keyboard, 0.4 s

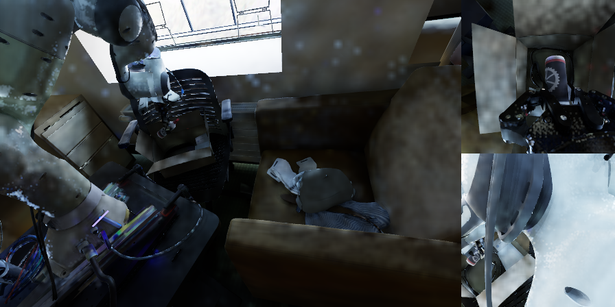R -453 591 820, -22 97 -11, -29 5 95, 38. Camera 797, -15 70 69, 98 21 0

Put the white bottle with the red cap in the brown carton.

> a15 f43 s3 k2 e1 j6 x38
